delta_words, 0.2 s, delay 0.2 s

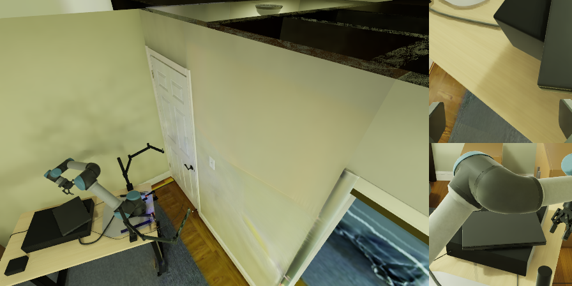R -1356 1627 1280, 64 77 -6, -49 34 -81, 85. Camera 1686, 0 63 78, 100 0 0

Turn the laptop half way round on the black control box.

R right 3 down 35 near 1 tipaway 0 open 1
